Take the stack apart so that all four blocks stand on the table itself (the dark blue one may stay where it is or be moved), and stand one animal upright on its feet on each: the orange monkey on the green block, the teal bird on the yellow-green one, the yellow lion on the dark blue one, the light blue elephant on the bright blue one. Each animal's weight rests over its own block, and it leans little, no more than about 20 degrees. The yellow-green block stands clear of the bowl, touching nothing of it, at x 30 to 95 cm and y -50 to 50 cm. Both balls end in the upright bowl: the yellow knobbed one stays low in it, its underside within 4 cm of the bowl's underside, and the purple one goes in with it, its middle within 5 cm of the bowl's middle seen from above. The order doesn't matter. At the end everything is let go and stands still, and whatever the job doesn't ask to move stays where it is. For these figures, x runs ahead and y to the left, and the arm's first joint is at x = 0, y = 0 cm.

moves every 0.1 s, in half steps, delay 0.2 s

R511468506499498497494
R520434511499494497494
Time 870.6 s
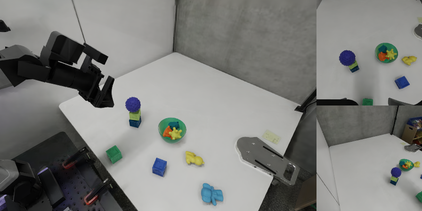C544 R456593353551567554572502430073

R544450527495490496500
R563494539489486496500
R571538542480482502500
R557546533482484503500
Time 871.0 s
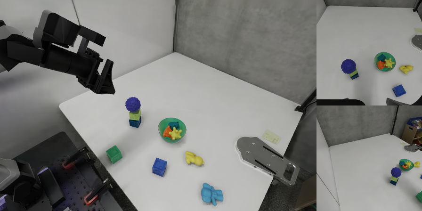C544 R460581356553563557574499432067

R557542531485484499500
R561540532489482496500
R572548538489482496500
R554554528487484502500
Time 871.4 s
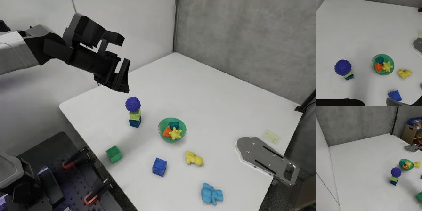C544 R470586362550566556578493438067

R551560525487484502500
R556560527489482501500
R567566528490482499500
R552564521489484501500
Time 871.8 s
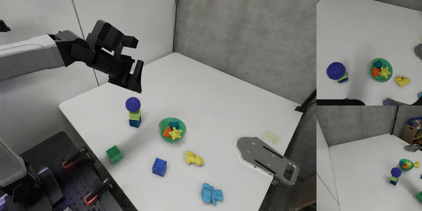C544 R480591367548568556582488444067

R548570520489484503500
R552570521489484501500
R562576522490484499500
R548574514489486503500
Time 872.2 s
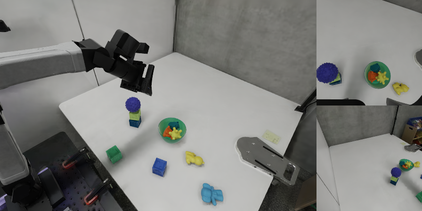C544 R489598371545569557586484451067

R545580510489486503500
R548582514491484501500
R554588515491484501500
R541582509491486503500
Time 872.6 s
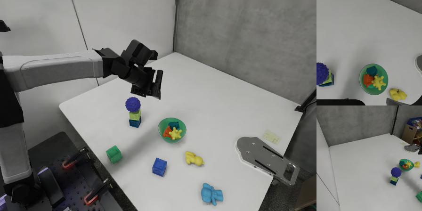C544 R497607374544570557588480457067

R538588506491486503500
R542588507491484501500
R548596507491484501500
R537590502491488503500
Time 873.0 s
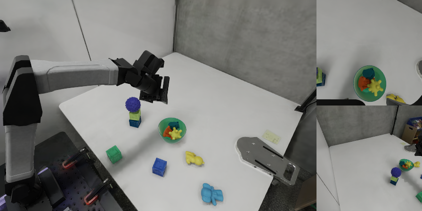C544 R504616376542571557590476464067

R532596500491488503500
R533598502493486502500
R537606502493486502500
R527598496492488506500
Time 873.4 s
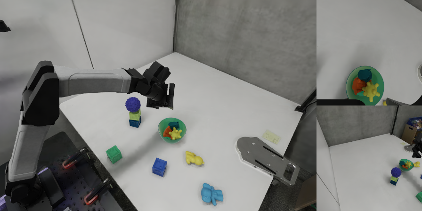C544 R511626377540571557591473470067

R515606492491490508500
R511602497494492506500
R507602498496494505500
R499606491495494509500
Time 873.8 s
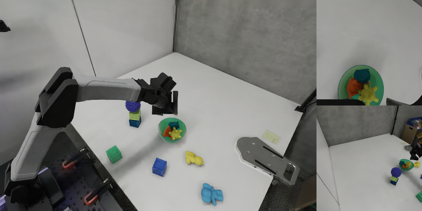C544 R516637378538572558592470476067

R490598484492496512500
R484600484491498516500
R483598488491498516500
R484596491493500516500
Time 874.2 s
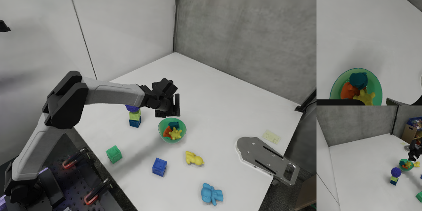C544 R519642380540570559592467477067

R485586493493500515500
R488574498494500513500
R489566501494500511500
R492562504497500510500
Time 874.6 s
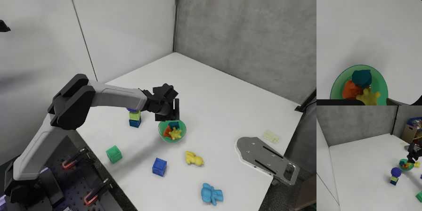C544 R519649380537572558593470478067

R493558502497500510500
R494554500497500510500
R490550499497500510500
R488546498497500510500
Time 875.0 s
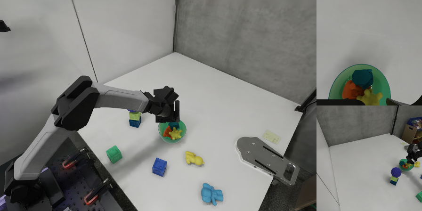C544 R519652380537573558593470478067

R488544498497500510500
R489544496497500510500
R489544496497500510500
R489540496498500508500
R490528499498500506500
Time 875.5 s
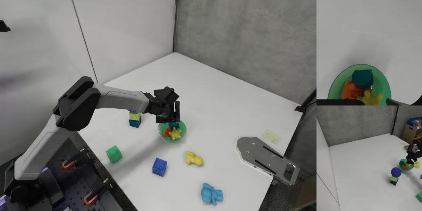C544 R519654380536573557593471479067

R494512500
R496504501
R496502499
R498502499
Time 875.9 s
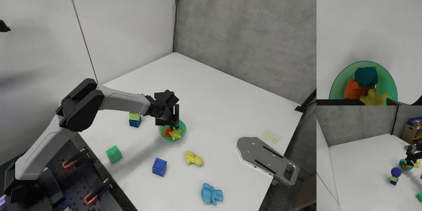C544 R518658380535575556594473479067

R498504499
R498504499
R498504499
R496504499
R496502499
R496502499
R497504497
R497504497
R496504499
R497504497
R498502499
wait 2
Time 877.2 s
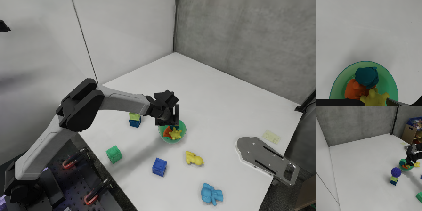C544 R518658380534575557594473479067

hold
R504510520497502501500
R509520539497504503500
R515530551
R519528550
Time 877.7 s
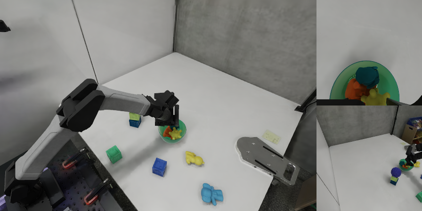C544 R518659380534576556594474478067

R520512536
R524506523499504496500
R528502518500504494500
R527504515502504494500
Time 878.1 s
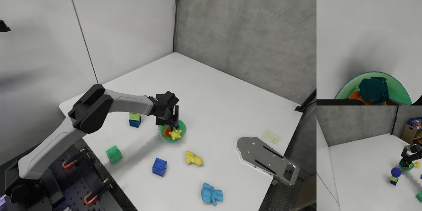C544 R519667387532577555595476479067

R521508513
R518510510
R516512509499500496500
R513516506
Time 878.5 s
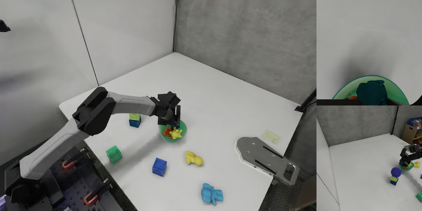C544 R522668389533576556594475478067

R513518506
R511518504
R508518502
R506514500
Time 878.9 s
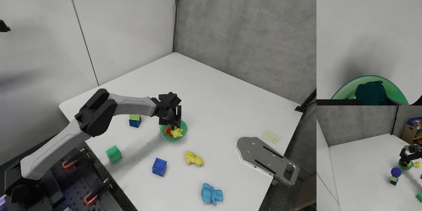C544 R523669390534575556594474478067

R508508502
R511496504
R513488506
R510490503
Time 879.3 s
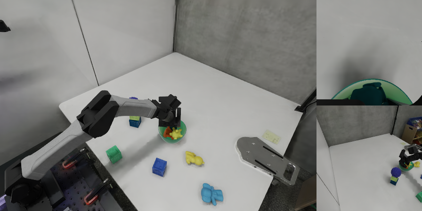C544 R523673390533576555594475478067

R506494502
hold
hold
hold
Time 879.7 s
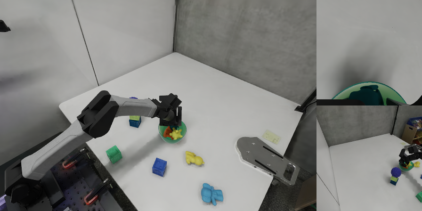C544 R524671390534575556594474478067

hold
R500500500500500500495
R500500500502500501495
R500500500502500501489
R500500500502500501489
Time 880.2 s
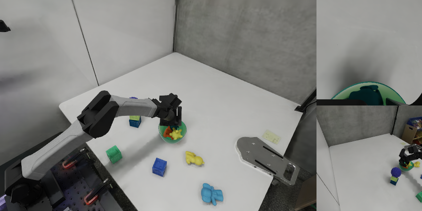C544 R524671390535576556594473478062

R500500500500500500489
R500500500500500500489
R500500500500500500489
R500500500500500500489
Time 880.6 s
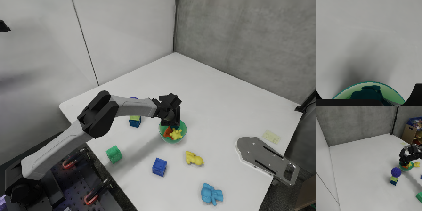C544 R524671390535576556594473478050

R500500500500500500489
R500500500500500500495
R500500500500500500495
R500500500500500500495
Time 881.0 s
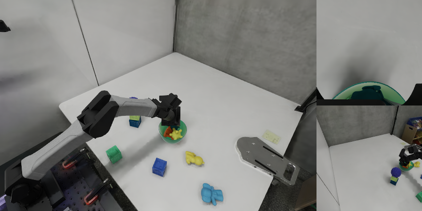C544 R524671390535576556594473478048

R500500500500500500505
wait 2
R506464506506500494500
R513428513511502487500
R511430512511502485500
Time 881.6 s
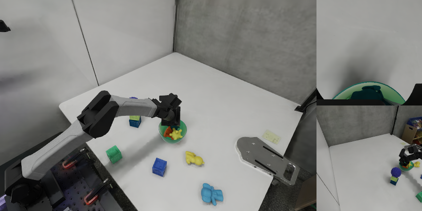C544 R524671390535576556594473478049

R508430509508504488500
R506432508508504488500
R506432508508506488500
R504434508508506488500
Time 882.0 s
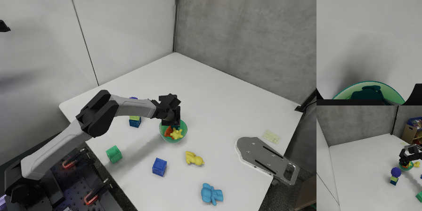C544 R525671391538573557593470477049

R502434507508506488500
R504432508509506486500
R505428510509506486500
R507420511506504481500
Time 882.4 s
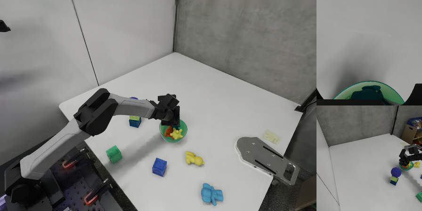C544 R525670391541571557591467475049

R509414511504504476500
R509410511502504473500
R509408511499502472500
R510402509498502474500
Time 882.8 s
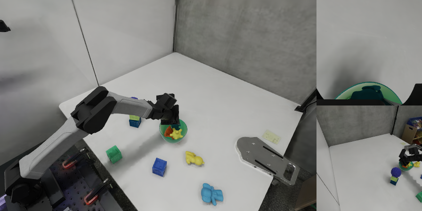C544 R525668391546568557588462474049

R508396507500502475500
R510366508503502478500
R513340506504504480500
R511358506506502483500
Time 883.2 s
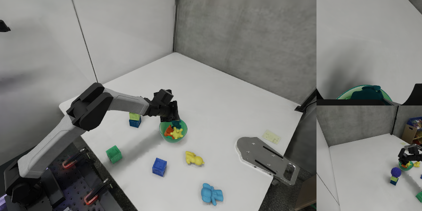C544 R525662393552565555585453475049

R506356502511506491500
R495356496513508500500
R475378481516514516500
R465392472522518522500
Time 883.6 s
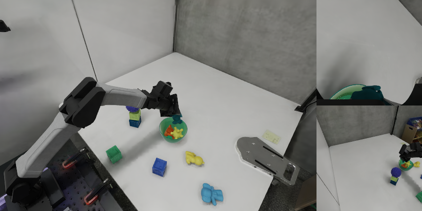C544 R524652392553566553584452475049

R453416464526524530500
R435448454523526539500
R428474443521530547500
R426486442518532548500
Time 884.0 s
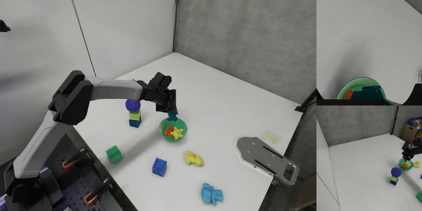C544 R517642388548570552588465467049

R425480446519532546500
R425468452520534542500
R425460459521534540500
R427462459521536540500
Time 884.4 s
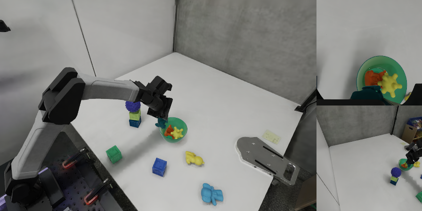C544 R505647379536580548588489453049

R430470463518536542500
R430478464515538543500
R434484470514538542500
R437486473514538542500
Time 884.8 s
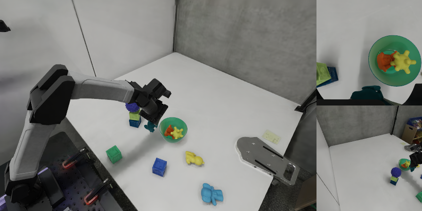C544 R494647374526585546579509439049

R445492480512540542500
R451498484509540543500
R460516493507542542500
R466540500506542546500
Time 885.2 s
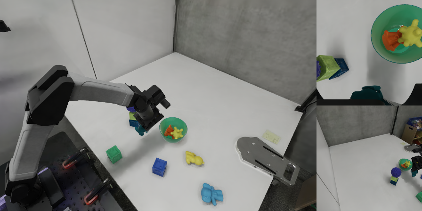C544 R484650370514589543564525427049

R472562503504542547500
R476576503500544551500
R485564508500542544500
R494546513503540537500
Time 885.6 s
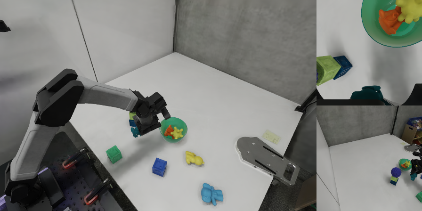C544 R479658370503591541543536417049

R500522513505530525500
R503518509505524518500
R508516509505518512500
R509518505504514508500
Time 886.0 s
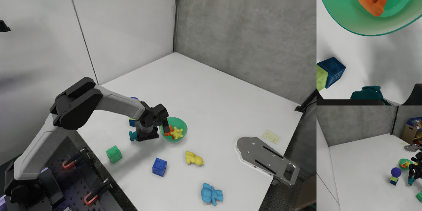C544 R476668371493592539523539411049

R508516502504512506500
R510508503505510504500
R508506501503508503500
R506510500503506503500
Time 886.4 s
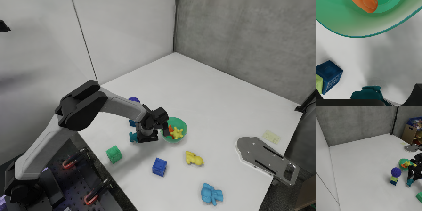C544 R475672371492592539517540410049

R508512501503506503500
R508512501504506501500
R510508503504506501500
R510500503504506501500
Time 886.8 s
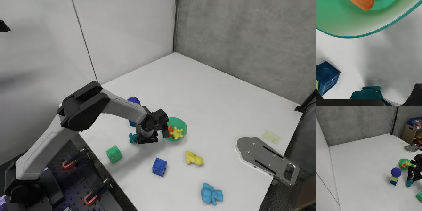C544 R475675371491592538516539410049

R508498501504506501500
R510496501504506501500
R508496501504506501500
R508496501504506501500
R508496501504504501500
R506496500
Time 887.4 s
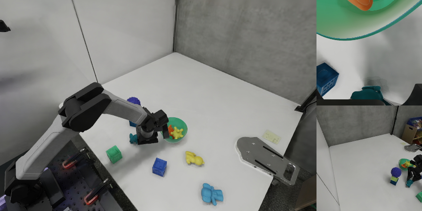C544 R475676371491592539516540410049

R506498500
R506496502
R503496503
R501498503
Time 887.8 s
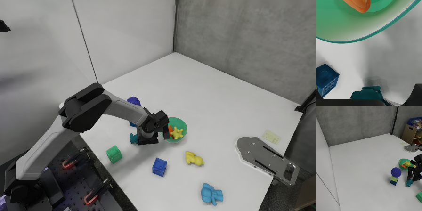C544 R476676371491591540514541410049

hold
hold
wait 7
R500498500500500500525
R500498500500500500525
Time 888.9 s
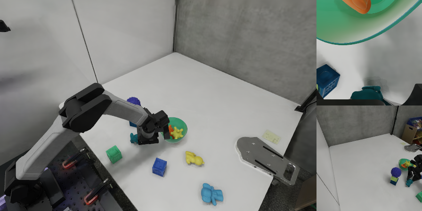C544 R476676372491591540514541410049

R500498500500500500515
hold
hold
hold
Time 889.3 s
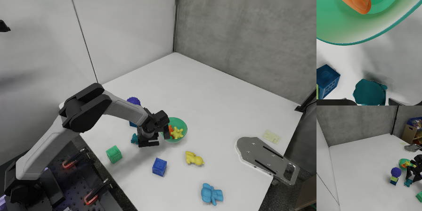C544 R476676372491591540514541410074

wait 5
R507458492502498494500
R511414485505498491500
R514396475503498490500
R518388472506498487500
R528400473500496481500
R530418474490494478500
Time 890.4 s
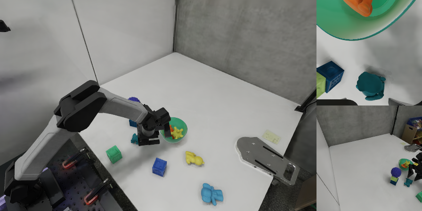C544 R478667370493591541514541410074

R537442489480490472500
R551456506473488462500
R561462513468488456495
R552474515464486457495
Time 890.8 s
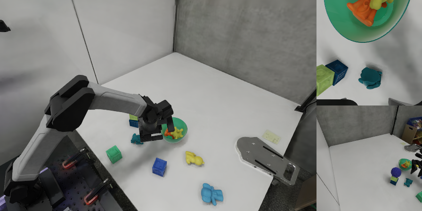C544 R483657367499593537519536409074

R551472512462490456500
R555472505460492455500
R554468503458496455500
R556462503459496453500
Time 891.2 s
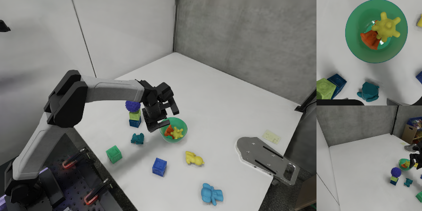C544 R492649371519595526531519407068

R553462507461498452500
R549464510461500452500
R547486511461504452500
R546506513463504452500
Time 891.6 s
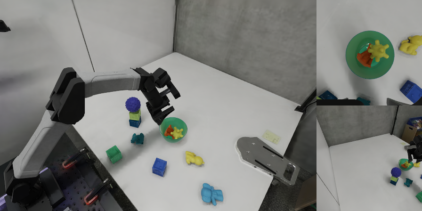C544 R501641375542590513534497406068

R537546508467506460500
R524568497470506469500
R513580487471506478500
R499584479470506488500
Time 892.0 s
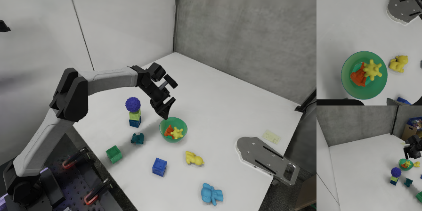C544 R511641381566575502528478407068

R492574480475504494500
R492562485480502496500
R495550488484500497500
R497546489486500498500
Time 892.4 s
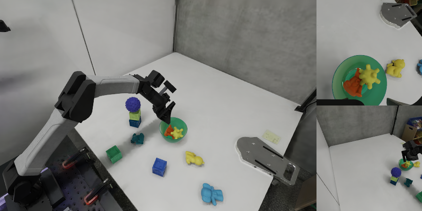C544 R513649379570571495524470407068

R495546488487500500500
R495546488487500502500
R495544488489500503500
R501540490489500501500
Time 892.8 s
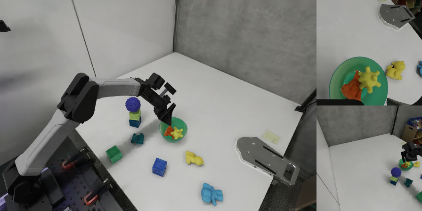C544 R515652379572569494522469408068

R504532495492500499500
R501522496492498498500
R503514497494500498500
R499508496494500498500
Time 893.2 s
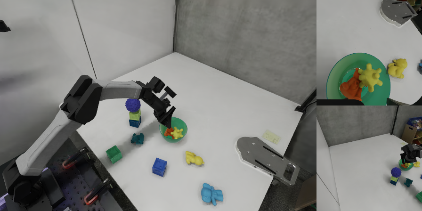C544 R515657379571570493523467409068

R498510493494500498500
R498510493494500500500
R496510492492500499500
R496510492494500500500
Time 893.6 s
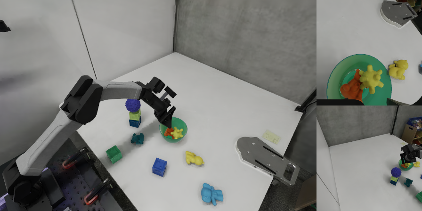C544 R515656379572569493523467408068

R496512494
R495512496
R495512496
R494510498
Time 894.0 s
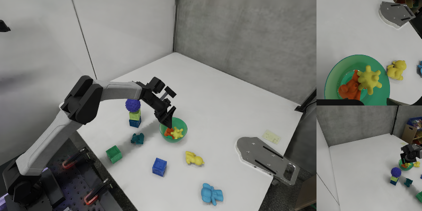C544 R516656379573568492522465409068

R494506498
R496506499
R497506497
hold
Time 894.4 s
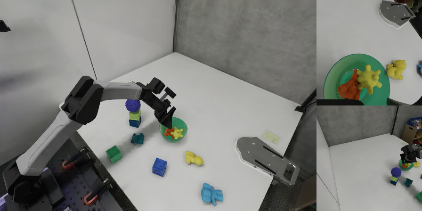C544 R516657378572568491522464409068

hold
hold
R501496503
R501496503
